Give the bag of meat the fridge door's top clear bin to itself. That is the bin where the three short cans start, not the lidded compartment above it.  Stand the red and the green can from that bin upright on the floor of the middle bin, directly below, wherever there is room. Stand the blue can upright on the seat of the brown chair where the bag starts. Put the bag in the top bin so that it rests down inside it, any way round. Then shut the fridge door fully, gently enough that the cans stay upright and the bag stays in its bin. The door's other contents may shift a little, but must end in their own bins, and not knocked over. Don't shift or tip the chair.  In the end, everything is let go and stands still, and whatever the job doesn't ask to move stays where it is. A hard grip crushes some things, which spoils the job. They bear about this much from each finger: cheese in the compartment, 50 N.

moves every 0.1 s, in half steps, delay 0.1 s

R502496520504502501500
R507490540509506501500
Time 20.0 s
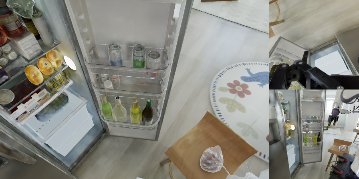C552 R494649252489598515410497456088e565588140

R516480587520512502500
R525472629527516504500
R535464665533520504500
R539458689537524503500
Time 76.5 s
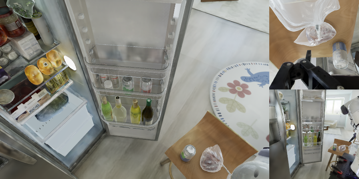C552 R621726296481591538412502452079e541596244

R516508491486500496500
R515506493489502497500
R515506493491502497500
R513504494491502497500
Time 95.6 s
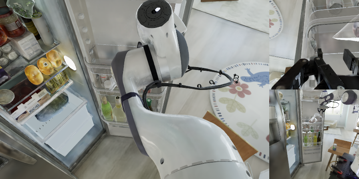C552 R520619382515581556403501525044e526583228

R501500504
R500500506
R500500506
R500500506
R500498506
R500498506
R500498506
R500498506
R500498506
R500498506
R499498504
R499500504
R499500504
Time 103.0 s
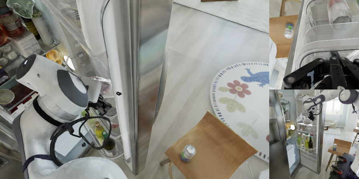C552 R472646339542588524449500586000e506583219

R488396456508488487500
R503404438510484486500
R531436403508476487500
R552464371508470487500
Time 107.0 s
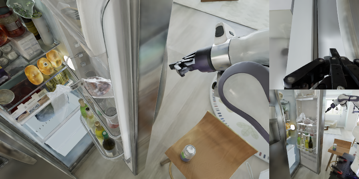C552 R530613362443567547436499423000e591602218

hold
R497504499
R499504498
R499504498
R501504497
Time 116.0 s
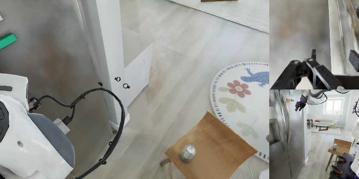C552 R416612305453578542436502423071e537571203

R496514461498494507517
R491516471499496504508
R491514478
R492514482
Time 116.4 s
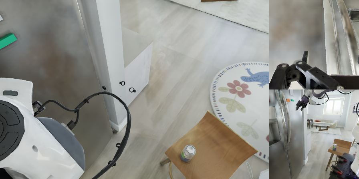C552 R417612302451578540437501422088e542571204

R492510484
R496506487
R498502492
R499498496
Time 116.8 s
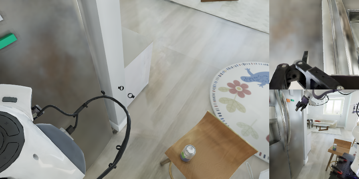C552 R416614300450577540438500422088e543572204

hold
hold
R499500504
R499502504
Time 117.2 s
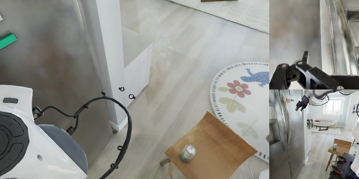C552 R416613299449576539438499422088e544572204

R499502504
R500502506
R499500504
R499500504
hold
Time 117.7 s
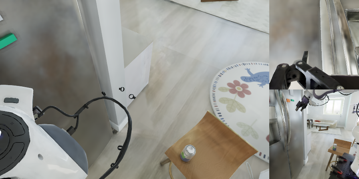C552 R416614300449577539438499422088e544572204

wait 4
R499498504
R501496504
R501496504
R501496502
hold
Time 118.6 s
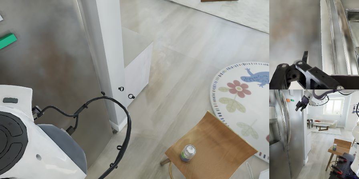C552 R416613300449576540438500422088e544572204

hold
hold
hold
hold
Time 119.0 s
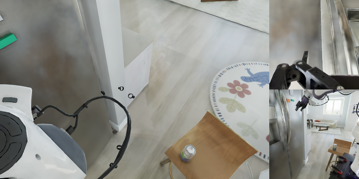C552 R416613300449576540438500422088e544572204

hold
hold
hold
hold
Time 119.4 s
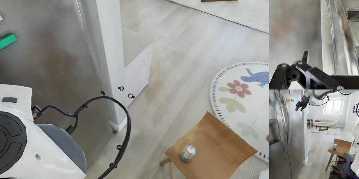C552 R416613300449576540438500422088e544572204

hold
hold
hold
hold
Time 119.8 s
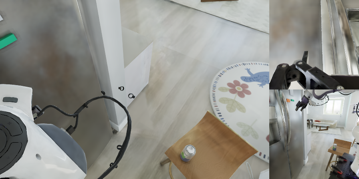C552 R416613300449576540438500422088e544572204

done
